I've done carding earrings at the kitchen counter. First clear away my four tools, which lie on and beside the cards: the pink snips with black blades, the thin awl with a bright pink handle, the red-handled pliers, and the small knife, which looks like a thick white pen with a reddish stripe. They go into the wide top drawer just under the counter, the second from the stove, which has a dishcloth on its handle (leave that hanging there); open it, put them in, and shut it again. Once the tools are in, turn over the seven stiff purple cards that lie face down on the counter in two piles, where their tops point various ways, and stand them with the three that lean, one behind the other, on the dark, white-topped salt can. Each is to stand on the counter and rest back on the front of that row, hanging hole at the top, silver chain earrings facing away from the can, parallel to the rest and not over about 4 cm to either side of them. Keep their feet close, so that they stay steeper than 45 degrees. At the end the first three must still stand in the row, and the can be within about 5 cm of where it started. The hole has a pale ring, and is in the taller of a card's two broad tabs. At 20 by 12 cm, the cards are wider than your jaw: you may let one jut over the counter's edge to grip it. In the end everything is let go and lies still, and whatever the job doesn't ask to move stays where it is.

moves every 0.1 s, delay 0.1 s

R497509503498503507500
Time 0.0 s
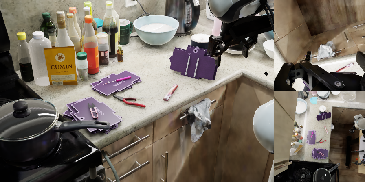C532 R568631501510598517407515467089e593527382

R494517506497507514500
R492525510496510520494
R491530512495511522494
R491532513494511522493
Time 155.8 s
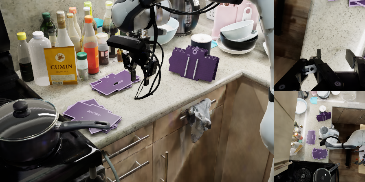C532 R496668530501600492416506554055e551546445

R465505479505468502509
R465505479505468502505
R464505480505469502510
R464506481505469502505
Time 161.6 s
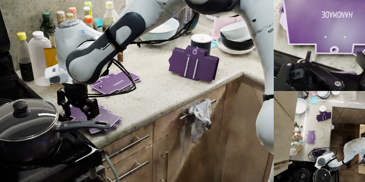C532 R449685497500600500586500449089e543560454

R503514500
R503514500
R502512501
R501508502
R501505502
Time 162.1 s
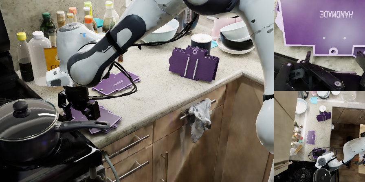C532 R450688497500600499586500449089e543561455

R500503502
R500503502
R500503502
R500502501
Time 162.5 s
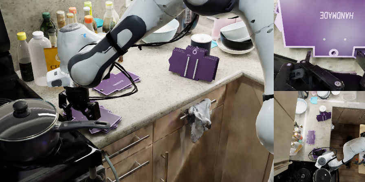C532 R450688497500600499586500449089e543561455

hold
hold
R499500499500501499478
R499501500500501499478
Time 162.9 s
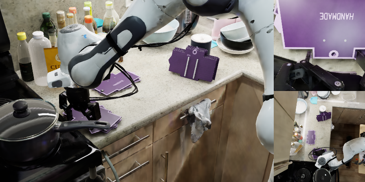C532 R450689497500600500586500448085e542562455

R499500501500500500482
R500500501500500500488
R500478501500500500488
R500456501500500500488
R500457500
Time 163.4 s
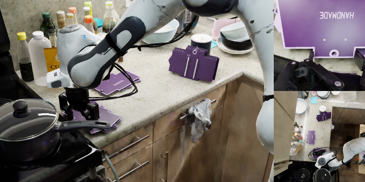C532 R449687498499600501585501448079e542561454

R503465497
R505479495497500498490
R507490493496500498490
R507495493496500498490
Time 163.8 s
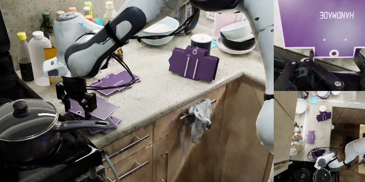C532 R448679499499600503585502448079e544557452

R506495493496500499490
R504495494497499499490
R503495497
R503496498
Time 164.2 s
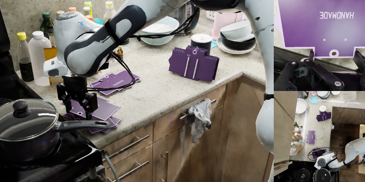C532 R449679497501600500585500447079e544557452

R502497499
hold
hold
hold
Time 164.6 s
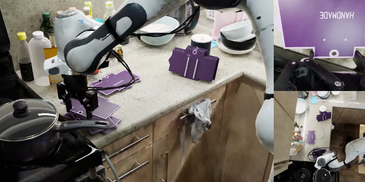C532 R449678497501600500586499448079e545557452

hold
hold
hold
hold
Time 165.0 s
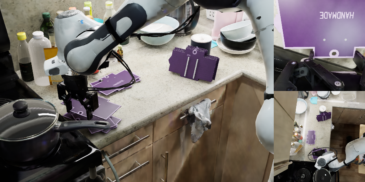C532 R450678497501600500586499449079e545556452

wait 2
R513502507500509501490
R527503512500517501490
R538503517500524501490
R544503519501528501490
R545503518502529501490
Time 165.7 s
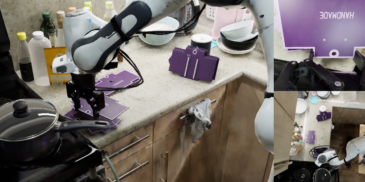C532 R459679501501600498575498434079e548554452

R544503517502530501490
R543502515502530501490
R543502515502530500490
R542501515502530500490
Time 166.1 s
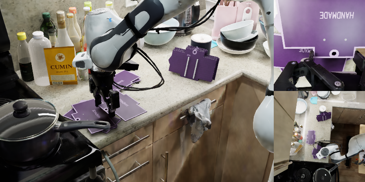C532 R473680506501600497554497416079e554550451

R542501516502530501490
R541501516503530501490
R541502517503529501490
R541502516502529501490
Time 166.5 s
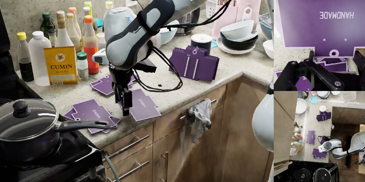C532 R487681511501600498528498404079e558546449

R540502516502529501490
R540501517502530501490
R540501517502530501490
R539501517502529500490
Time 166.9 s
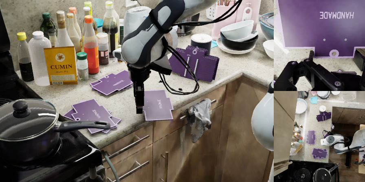C532 R501682516500600498499498400079e562544448

R539502518502529500490
R538502518502529500490
R538502518502529501490
R538503518502529501490
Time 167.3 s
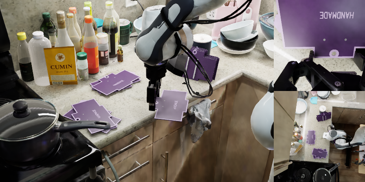C532 R515683521500600497471498404079e565542448

R539503519503529500490
R539503519502529500490
R538502519502529500490
R538502519502529500490
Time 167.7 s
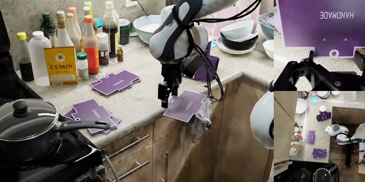C532 R529684526500600498445498416079e568542448

R537502519502528500490
R524502514502521500490
R520502513502519500490
R517502512502517500490
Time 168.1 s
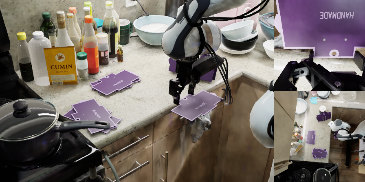C532 R540685530500600498427499432079e571542448

R517502513502516500490
R514502512502514500490
R508502510502532500490
R501502507502550500490
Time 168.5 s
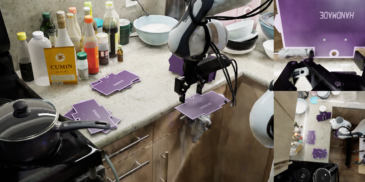C532 R546685532499600498416499446079e571542449

R496502505502564499490
R493502504502570499490
R492502504501573498490
R494501504501574498490
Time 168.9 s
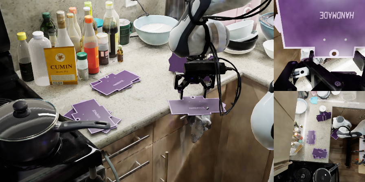C532 R546685533499600499401499511079e569542448

R495501504501575498490
R496501504501575498490
R496502503501575498490
R496503503501575498490
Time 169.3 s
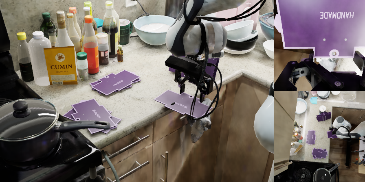C532 R546684533499600499437500577079e564542446

R496503503501575498490
R496504504500575498490
R496504504500575498490
R496505505500575498490
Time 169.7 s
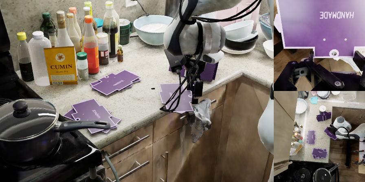C532 R546684533499600500509500600079e560542445

R496510504499553498490
R496514504499531498490
R496516504499514498490
R497516506500506498490
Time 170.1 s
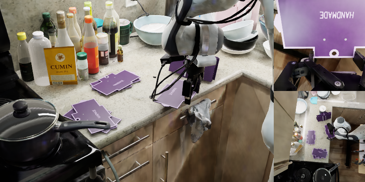C532 R546686532498600499550501586079e557543444

R496515508501503498490
R495514510501502498490
R494514510
R493512511
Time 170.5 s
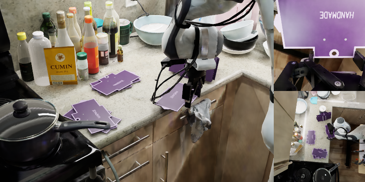C532 R547688531499600498552502585079e556544445

R493509512
R492507512
R491506512
R491505513
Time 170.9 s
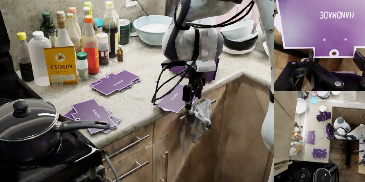C532 R547689530499600498553502585079e556545446

R491505512
R492506511
R494505507
R497504504
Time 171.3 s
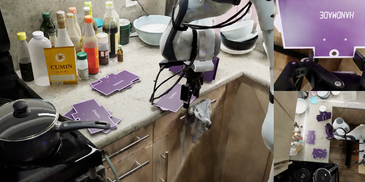C532 R545690533500600500553500585079e555546447

R500501502
hold
R502498499
R502497499
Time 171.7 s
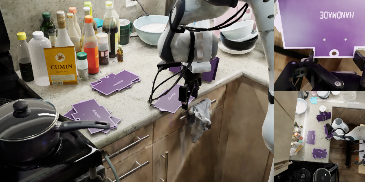C532 R545691534500600500553500585079e553547448

R502498499
R502498499
R502498499
R502498499
R501498498
R501498498
R500498498
R500498498500499500514
R500499498500499500510
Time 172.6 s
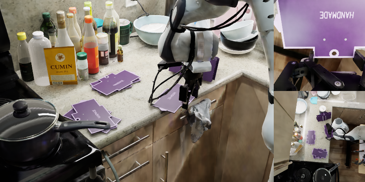C532 R545691534500600500553500585079e554547448

R501500497500499500510
R501501497500499500508
R508492493
R515483489
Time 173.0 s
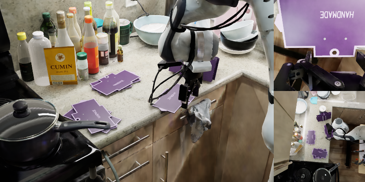C532 R545691534500600500553500585089e555546447

R515482490503497505500
R512484492507494511500
R507489493510493515500
R505494494511493518500
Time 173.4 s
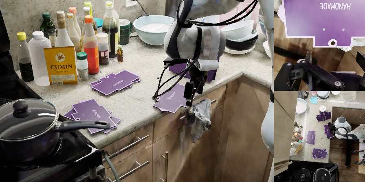C532 R549687532492600505550500586089e560542445

R504496494513493518500
R503496496514493517500
R503496497515494516489
R502495497516494515489
